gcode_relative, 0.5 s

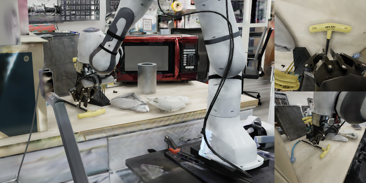R 490 348 28, 28 5 -96, -19 98 -1, 30. Camera -737 744 415, 85 -47 -25, -48 -88 0

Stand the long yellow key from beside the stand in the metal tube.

G91 G1 X1.9 Y0.2 Z-6.6 A0.0 B0.0 C0.0 S30.5
